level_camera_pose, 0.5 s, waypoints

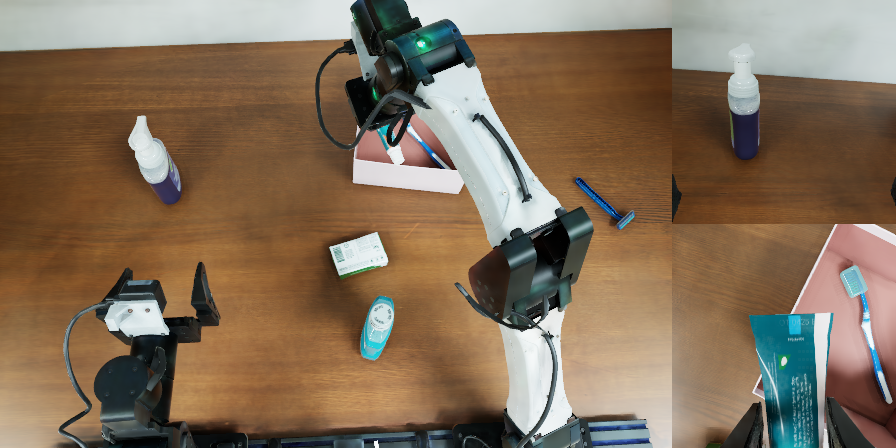R 61 711 461, -13 93 35, 93 0 37, 29. L -230 736 213, -3 14 99, 99 -9 4, 98. Camera 910, 0 93 36, 100 0 0
R515678365487593535593500537029 L442684303497514599599491504098

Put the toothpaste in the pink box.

R527689380478591535578495562000
